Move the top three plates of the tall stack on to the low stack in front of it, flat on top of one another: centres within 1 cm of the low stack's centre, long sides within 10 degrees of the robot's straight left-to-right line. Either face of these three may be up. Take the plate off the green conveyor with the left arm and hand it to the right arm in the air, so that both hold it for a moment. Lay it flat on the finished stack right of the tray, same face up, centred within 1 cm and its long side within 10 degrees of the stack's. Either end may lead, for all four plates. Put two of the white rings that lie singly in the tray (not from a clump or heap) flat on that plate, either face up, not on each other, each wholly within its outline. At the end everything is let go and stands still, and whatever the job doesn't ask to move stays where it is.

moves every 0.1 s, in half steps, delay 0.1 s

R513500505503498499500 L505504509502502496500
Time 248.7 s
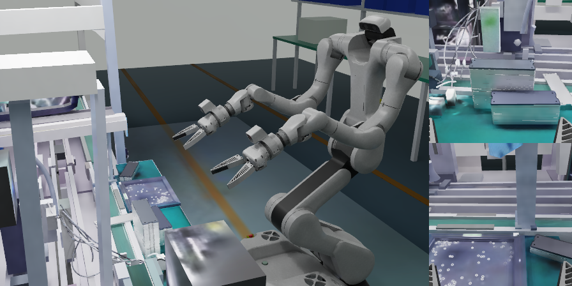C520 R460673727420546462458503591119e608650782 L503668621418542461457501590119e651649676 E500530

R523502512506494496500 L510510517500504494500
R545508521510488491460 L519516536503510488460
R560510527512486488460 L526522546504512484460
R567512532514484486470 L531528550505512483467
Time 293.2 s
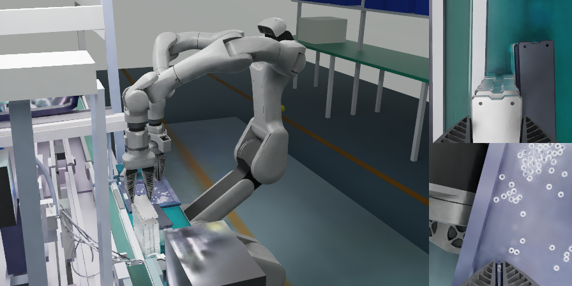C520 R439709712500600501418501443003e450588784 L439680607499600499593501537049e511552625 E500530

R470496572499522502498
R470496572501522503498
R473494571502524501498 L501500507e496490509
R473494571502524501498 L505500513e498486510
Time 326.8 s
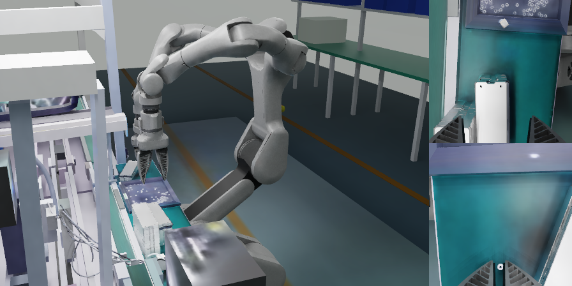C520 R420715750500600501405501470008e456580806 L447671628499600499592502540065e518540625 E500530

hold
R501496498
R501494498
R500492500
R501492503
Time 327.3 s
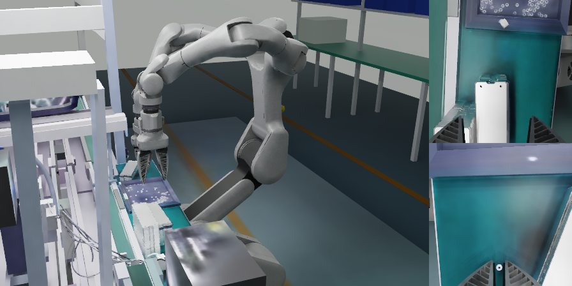C520 R419714750500600501405500470008e456579806 L447671628499600499592502540065e518540625 E500530

R501496503
R502500505
R502500505
R502500505
R502500505
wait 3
R502502501500502500507
R502504501500502500507
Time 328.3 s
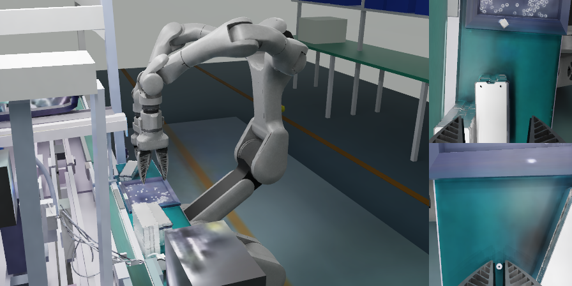C520 R420713750500600501405500470009e456579806 L447671628499600499592502540065e518540625 E500530

R501508498
R499510497
R499510497
R498508495
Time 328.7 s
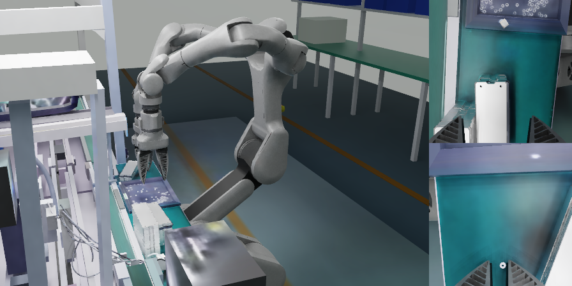C520 R420715751501600501404501471014e456579806 L447671628499600499592502540065e518540625 E500530

R499506493
R497504492
R497504492
R497504492
R497504492499498502496
R499504493
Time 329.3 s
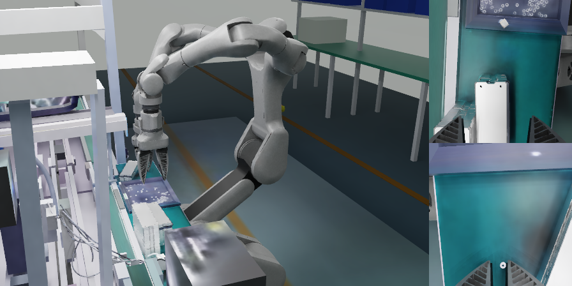C520 R420715751501600502404501471013e456580806 L447671628499600499592502540065e518540625 E500530

R499502493
R500502494
R500500494
R500500494
R500502494
R500502494
R500500494
R500502496
R500502496
R500502496
R500502496
R500500496
R500498496
R500496496
R500494496
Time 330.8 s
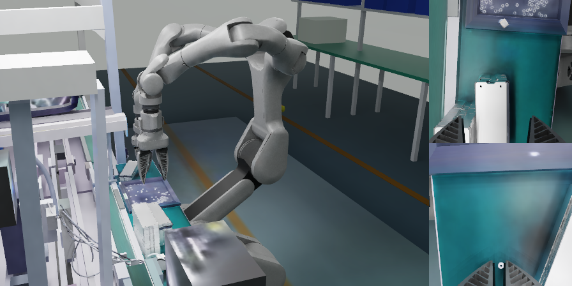C520 R420715750500600502404500471009e456580806 L447671628499600499592502540065e518540625 E500530

R498490495
R497486497
R498490499
R497496503
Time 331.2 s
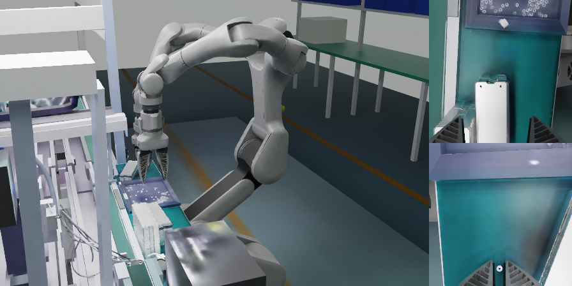C520 R420713749500600501405500470009e456579806 L447671628499600499592502540065e518540625 E500530

R498498506
R498500506
R498500506
R498500506
R497500503
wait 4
R497502501500500500511
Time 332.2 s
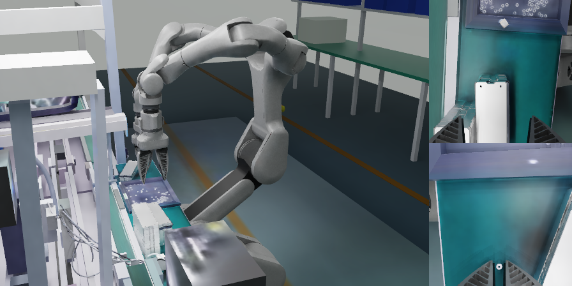C520 R420713750500600501405500470009e457579806 L447671628499600499592502540065e518540625 E500530

R497504501500500500511
R500506500500500500506
R501510498
R501510498
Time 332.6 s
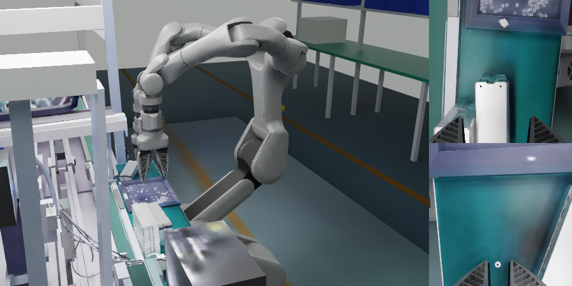C520 R420713750500600501404500471018e457579806 L447671628499600499592502540065e518540625 E500530

R499510497
R500506496
R499506493
R499504491
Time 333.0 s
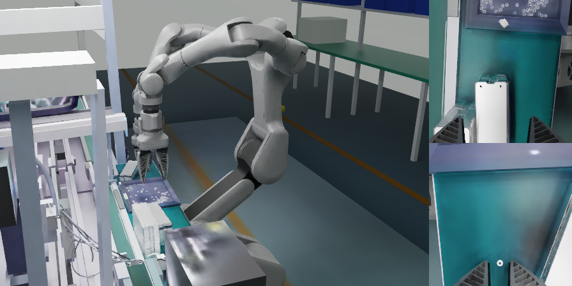C520 R420715751500600502404501471018e456579806 L447671628499600499592502540065e518540625 E500530

R499502491
R499502491498498499489
R499502491498498499489
R501502492
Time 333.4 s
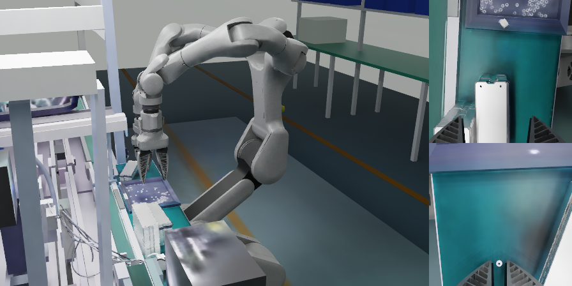C520 R420715751500600502404501471008e456580806 L447671628499600499592502540065e518540625 E500530

R500500496
R500500496
R500500496
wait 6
R500500496500500500515
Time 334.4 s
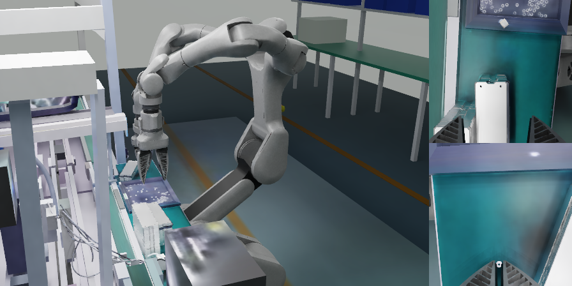C520 R420715751500600501404501470004e456580806 L447671628499600499592502540065e518540625 E500530

R500498494500500500515
R500500500500500500511 B500500500
R500500500
R500498500
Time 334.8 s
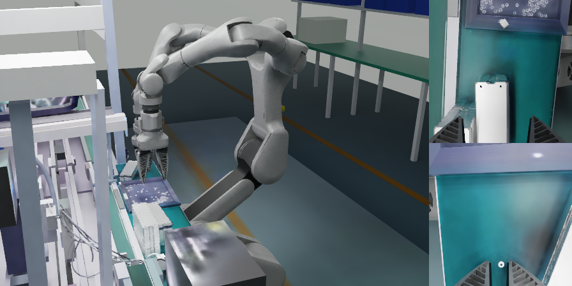C520 R421715751501600502405502470016e456580806 L447671628499600499592502540065e518540625 E500530

R500496500
R500496500
R496500509
R495502511
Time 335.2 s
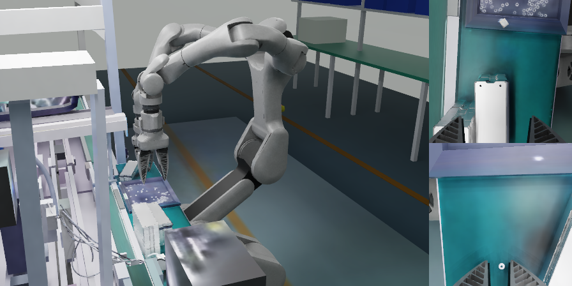C520 R421715750501600501405502470018e456579806 L448671628499600499591502541065e518540625 E500530

R498502510
R498500506
R498500506
R497500503
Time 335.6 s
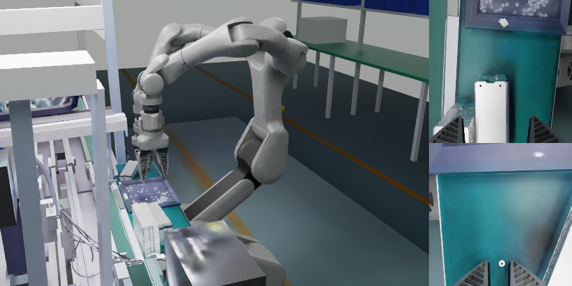C520 R421715751501600501405502470018e456579806 L448671628499600499591502541065e518540625 E500530

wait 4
R500498496
R500496494
R500496489
R502498486
R503498488
R502500494
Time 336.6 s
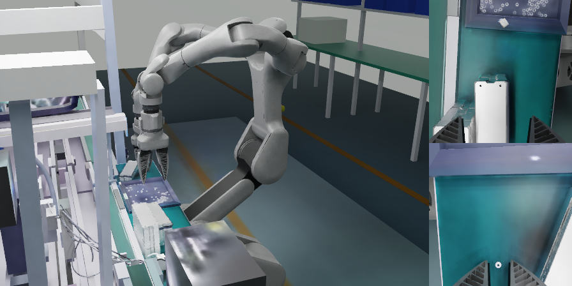C520 R420714750500600502405501469018e456579806 L448671628499600499591502541065e518540625 E500530

R503500497
R503500497
R503500497
R503500497
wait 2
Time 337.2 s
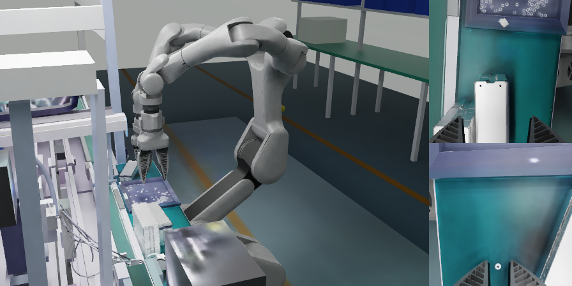C520 R420714749501600502405501470018e456579805 L448671628499600499591502541065e518540625 E500530

hold
R502502496
R503502493
R502504494
R501506498
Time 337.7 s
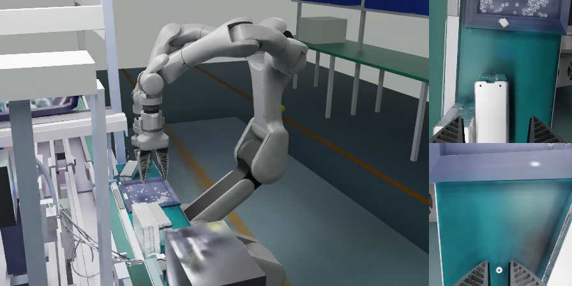C520 R421714749501600501405501470018e455579805 L448671628499600499591502541065e518540625 E500530

R500506500
R498504499
R498504499
R498504499
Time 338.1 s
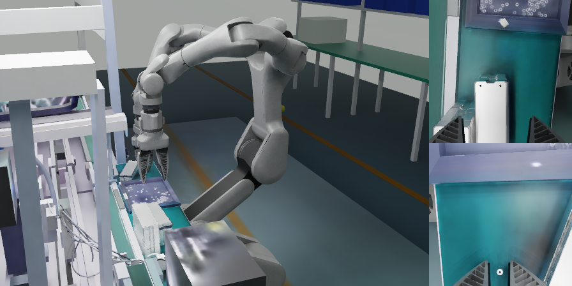C520 R421715748501600502405501470018e455580805 L448671628499600499591502541065e518540625 E500530

R498504499
hold
R499504502499500502489
R499504502499500502489
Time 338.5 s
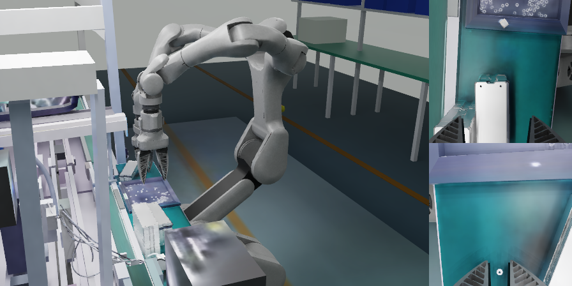C520 R420715748500600501404501470011e456580805 L447671628499600499592502540065e518540625 E500530

R503504503
R501502503
hold
hold
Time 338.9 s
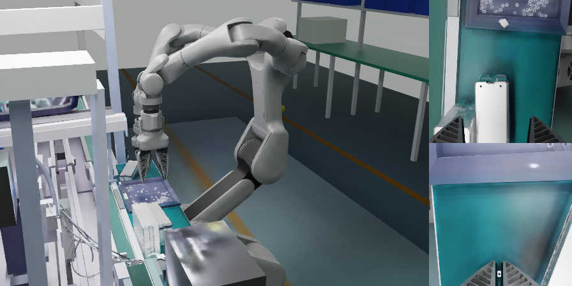C520 R420715748500600501405500470004e456580805 L447671628499600499592502540065e518540625 E500530

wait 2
R501500503
R501498503
R501496503
R501494503
R498492504
R500490504
R500494504
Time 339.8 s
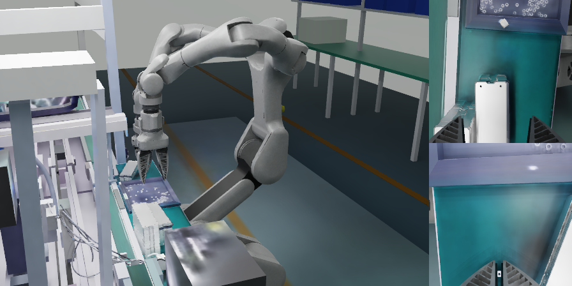C520 R420714748500600501405500470004e456579805 L447671628499600499592502540065e518540625 E500530

R500498504
R500500504
R500500504
R500500504
R500500504
hold
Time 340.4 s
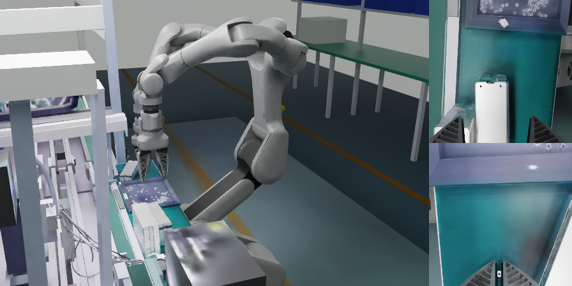C520 R421714748500600501404500470004e456579805 L447671628499600499592502540065e518540625 E500530

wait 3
R500486500
R497474501
R489462500500502500500
R484458502500506500500
